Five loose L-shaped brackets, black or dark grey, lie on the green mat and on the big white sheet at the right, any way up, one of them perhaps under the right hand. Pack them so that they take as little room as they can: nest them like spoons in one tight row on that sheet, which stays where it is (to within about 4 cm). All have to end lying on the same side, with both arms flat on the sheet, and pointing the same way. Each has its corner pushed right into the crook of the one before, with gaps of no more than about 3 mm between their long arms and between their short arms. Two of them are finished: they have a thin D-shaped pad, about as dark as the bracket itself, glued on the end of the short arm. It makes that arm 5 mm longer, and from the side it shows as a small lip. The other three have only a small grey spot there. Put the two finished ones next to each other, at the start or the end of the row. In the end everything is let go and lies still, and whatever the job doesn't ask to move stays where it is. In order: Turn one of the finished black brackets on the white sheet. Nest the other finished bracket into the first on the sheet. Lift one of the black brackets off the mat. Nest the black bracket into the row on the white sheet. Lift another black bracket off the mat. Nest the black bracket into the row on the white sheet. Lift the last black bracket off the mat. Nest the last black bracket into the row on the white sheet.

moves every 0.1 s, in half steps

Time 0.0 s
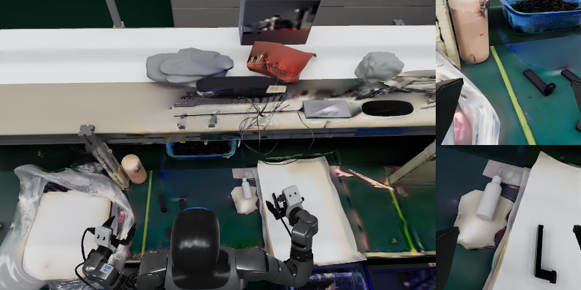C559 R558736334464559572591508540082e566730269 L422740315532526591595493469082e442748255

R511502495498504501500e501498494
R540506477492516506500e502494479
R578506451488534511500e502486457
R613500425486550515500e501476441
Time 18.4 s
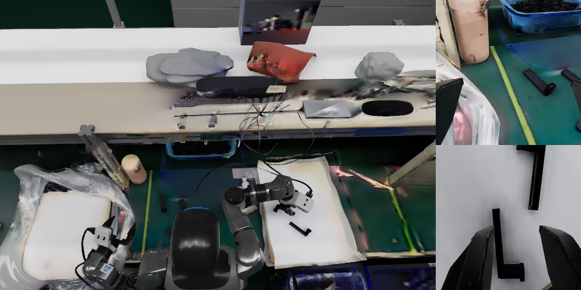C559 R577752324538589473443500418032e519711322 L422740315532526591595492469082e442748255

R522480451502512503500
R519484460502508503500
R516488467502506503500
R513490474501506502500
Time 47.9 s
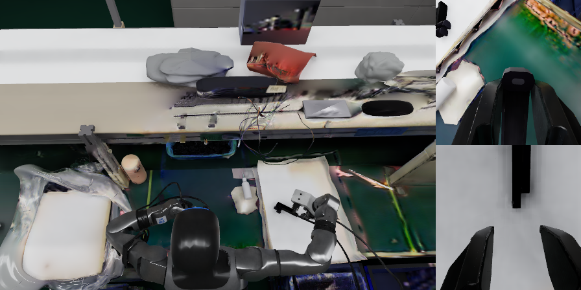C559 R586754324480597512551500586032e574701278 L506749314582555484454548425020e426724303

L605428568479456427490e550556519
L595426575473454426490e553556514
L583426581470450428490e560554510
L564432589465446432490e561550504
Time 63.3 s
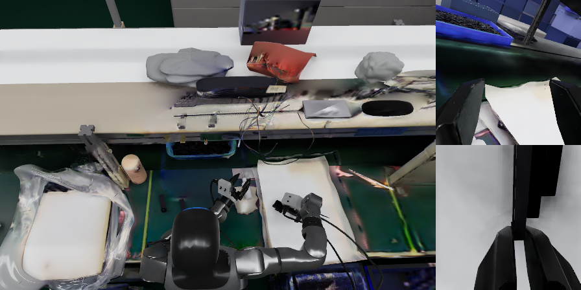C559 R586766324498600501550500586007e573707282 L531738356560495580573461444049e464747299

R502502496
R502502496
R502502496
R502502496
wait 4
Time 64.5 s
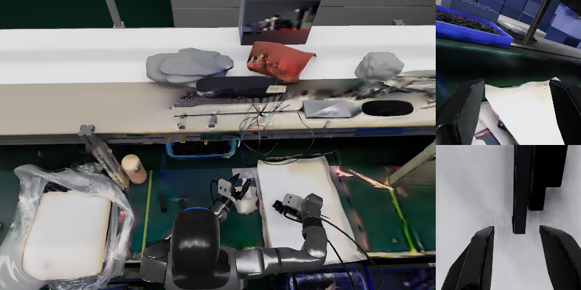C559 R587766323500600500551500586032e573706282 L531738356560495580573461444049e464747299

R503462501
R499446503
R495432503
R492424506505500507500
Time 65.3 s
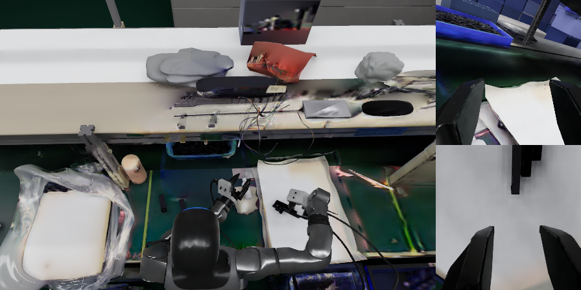C559 R588752322500600500550500586032e573696280 L531738356560495580573461444049e464747299

R496496505
R496496505
R498498504
hold
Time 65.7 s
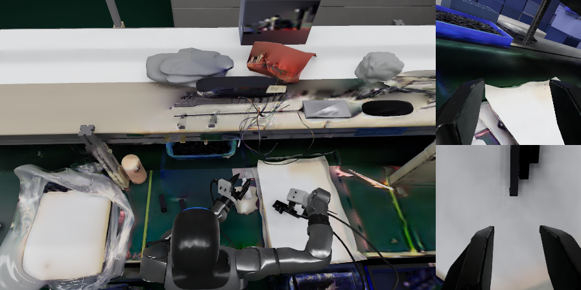C559 R588752323499600501550500586032e573696280 L531738356560495580573461444049e464747299

hold
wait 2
L503498498503502501500e499498503
L510490493511510502500e496496508
L523480484523520506500e491490518
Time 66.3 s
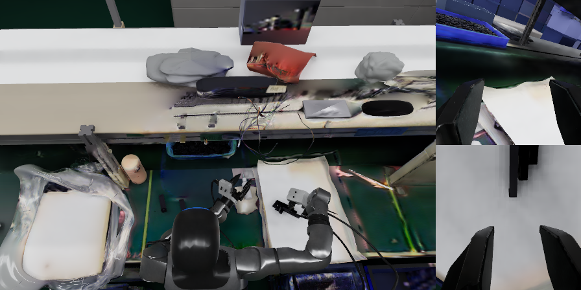C559 R588752323499600501551500586032e573696280 L532737355563492577570463439049e463746300

L531474474537528511500e485482527
L539474461549538518500e481474535
L541480447556546522500e477468540
L538494435564556529500e475460544
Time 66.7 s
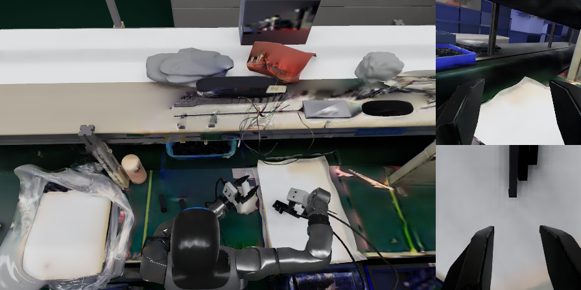C559 R588752323499600501551500586032e573696280 L539732348581480555554492417049e460741307

L525512427568562536500e470452545
L508536424569566544500e467444544
L484556428570570552500e466436543
L455578441568570560500e464430539
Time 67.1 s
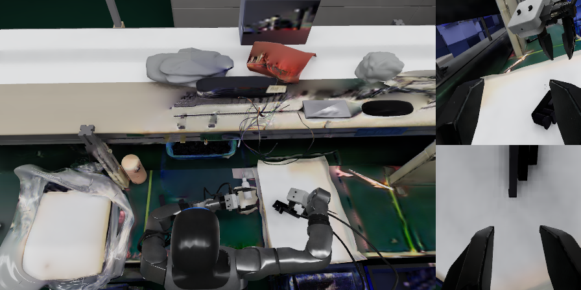C559 R588752323499600501551500586032e573696280 L541738334599492507510540409049e455731315

L420592461564568568500e463424535
L387598481558564574500e462420526
L353596504553556580500e462418519
L325582521548552584500e462416512
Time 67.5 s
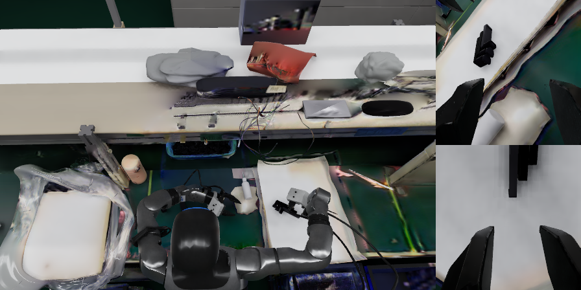C559 R588752323499600501551500586032e573696280 L520755329587541472451560436049e448717319

L304562536542544585500e463418503
L290538545536536584500e465424495
L288516544530528582500e466430489
L294494543523520576500e467438484
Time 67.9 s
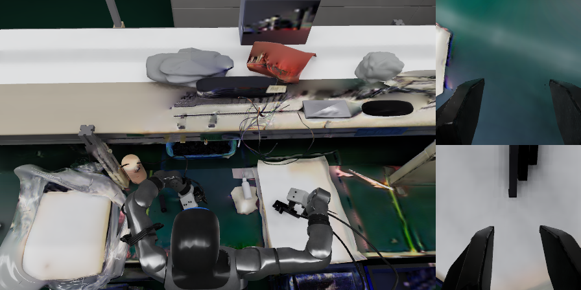C559 R588752323499600501551500586032e573696280 L485762334546583467413534464049e442703319

L310480534518512568500e471446483
L332468528515506557500e475454481
L359466522511504548500e480464482
L394470515509500535500e485474486
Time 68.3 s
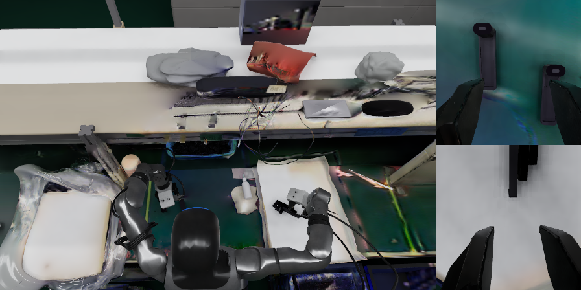C559 R588752323499600501551500586032e573696280 L457758336513595471404505473049e438696316

L433476515508498522500e492484491
L463484513507496510500e494490495
L484488516507496503500
L492488517507494500500
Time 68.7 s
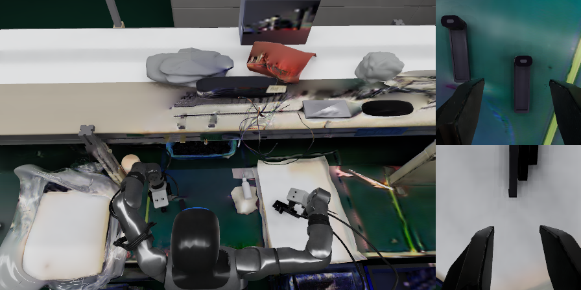C559 R588752323499600501551500586032e573696280 L452756336506595471403498474049e437694315

L495488518507494500500
L497490517507494500500
L500490517508494497500
L499492513506496498500
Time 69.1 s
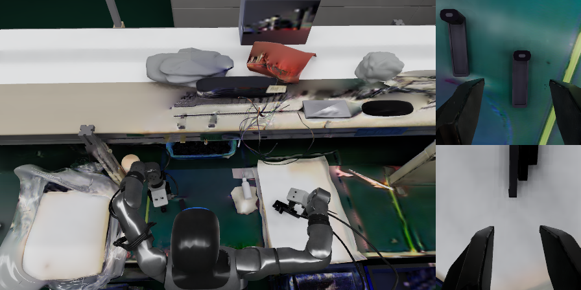C559 R588752323499600501551500586032e573696280 L451756337506596472404498473049e437694315

L498494508
L501496504
hold
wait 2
L499512498
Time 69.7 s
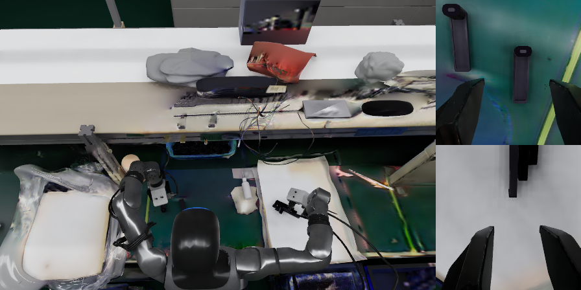C559 R588752323499600501551500586032e573696280 L451755338507596474404499472049e437694315

L497524495
L494534492
L495536489
L495536489498500501500e485526496
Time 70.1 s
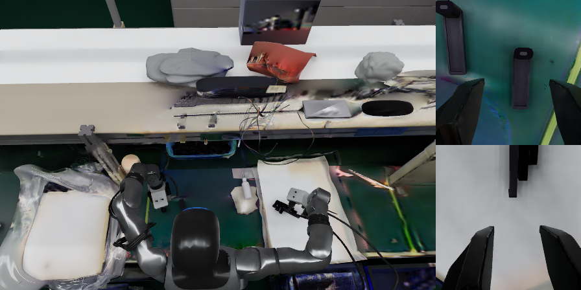C559 R588752323499600501551500586032e573696280 L451760338507596474404500471049e436696315

L495536489e483526497
L496532491
L501520494
L500520493
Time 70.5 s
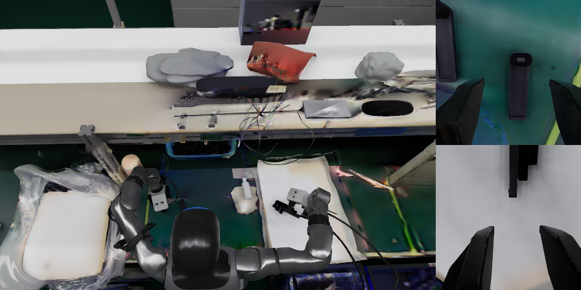C559 R588752323499600501551500586032e573696280 L450764337507596475404500471049e435699315

L499522491
L499526491
L499524491
L498522494
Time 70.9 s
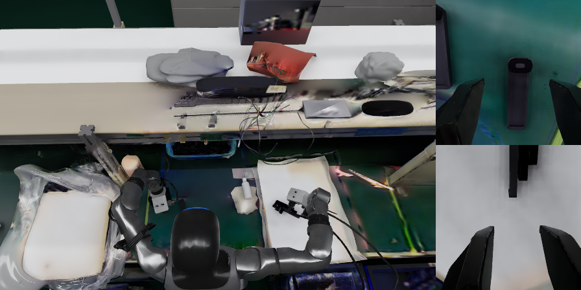C559 R588752323499600501551500586032e573696280 L450768336507596474404500471049e434701315

L498520494
L498518494
L498516494498500501500
L500516493
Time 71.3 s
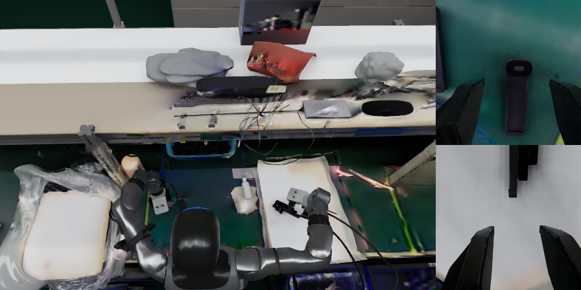C559 R588752323499600501551500586032e573696280 L450770336508596475404500470049e434702315

L500516493
L498516494
L498516494
L498516494
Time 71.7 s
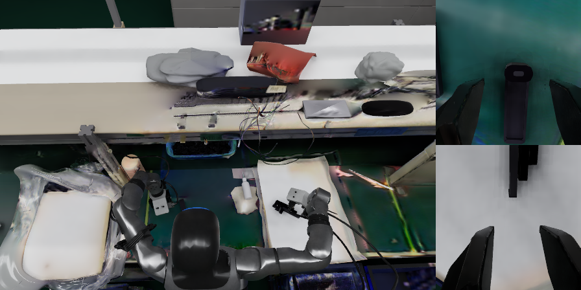C559 R588752323499600501551500586032e573696280 L450772335508596474405500470049e434703315

L499516496
L499514496
L498514494
L498516494
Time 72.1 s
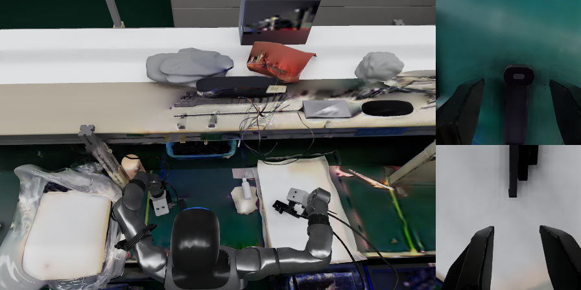C559 R588752323499600501551500586032e573696280 L450773335508596474405500470049e435704315

L498514494
L498510494
L499506496
L498506494
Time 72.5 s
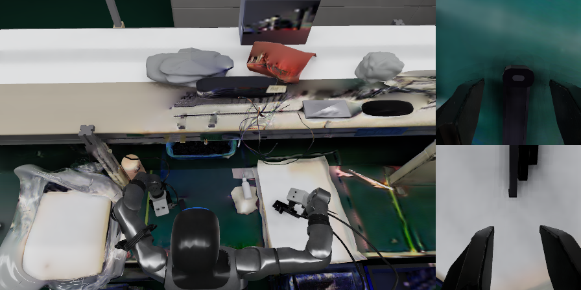C559 R588752323499600501551500586032e573696280 L449774335507596475405500470049e435705316

L498506494
L500506493
L499504496
hold
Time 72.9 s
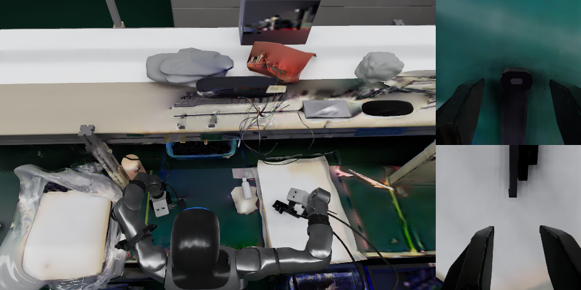C559 R588752323499600501551500586032e573696280 L449775334507596474404499471049e435705316

hold
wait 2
L500500500500498500460
L500500500500498500460
L500500500500498500464
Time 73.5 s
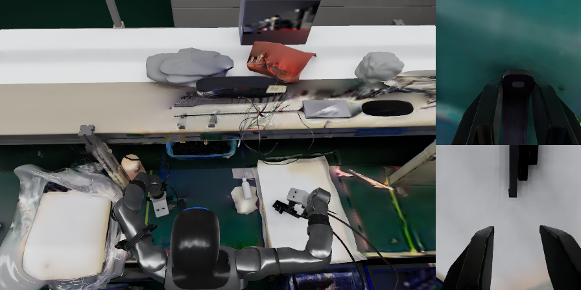C559 R588752323499600501551500586032e573696280 L449775334507596474404499471020e435705316

L500500500500500500481
L502500499500500500481
L500500500500500500481
hold
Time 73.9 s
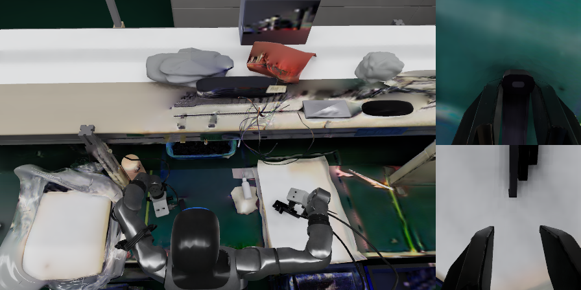C559 R588752323499600501551500586032e573696280 L449775334507596474404499470020e435705315

hold
L500492500
L500484500
L502458499
L500438500
